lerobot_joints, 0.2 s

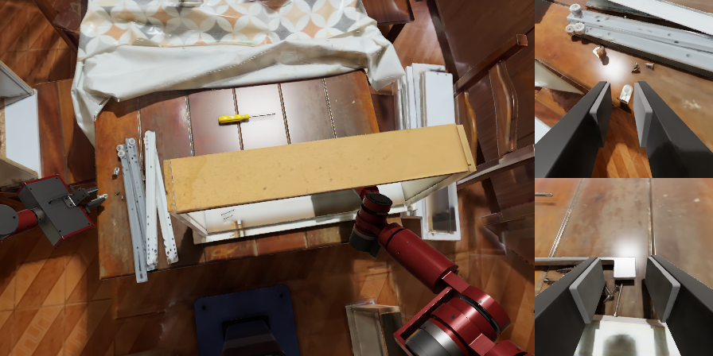R joints 130 -106 65 9 -51 -16 -110, 558 -278 28, 69 7 -72, 10 -100 0, 39. L joints -112 -76 129 -46 -73 33 77, 513 330 30, 37 -53 -76, -87 -48 -9, 21. Camera 260 8 984, 24 -11 -96, -16 -98 7
{"right_j1.pos": 129.6, "right_j2.pos": -106.0, "right_j3.pos": 64.7, "right_j4.pos": 9.1, "right_j5.pos": -51.0, "right_j6.pos": -16.3, "right_j7.pos": -109.5, "right_grip.pos": 50, "left_j1.pos": -111.5, "left_j2.pos": -76.2, "left_j3.pos": 129.0, "left_j4.pos": -46.4, "left_j5.pos": -73.0, "left_j6.pos": 32.6, "left_j7.pos": 76.8, "left_grip.pos": 26}

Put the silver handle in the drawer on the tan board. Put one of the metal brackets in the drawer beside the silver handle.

{"right_j1.pos": 132.1, "right_j2.pos": -106.3, "right_j3.pos": 65.1, "right_j4.pos": 3.5, "right_j5.pos": -58.7, "right_j6.pos": -13.5, "right_j7.pos": -101.5, "right_grip.pos": 0, "left_j1.pos": -112.8, "left_j2.pos": -78.1, "left_j3.pos": 127.8, "left_j4.pos": -43.0, "left_j5.pos": -73.6, "left_j6.pos": 32.7, "left_j7.pos": 79.3, "left_grip.pos": 0}
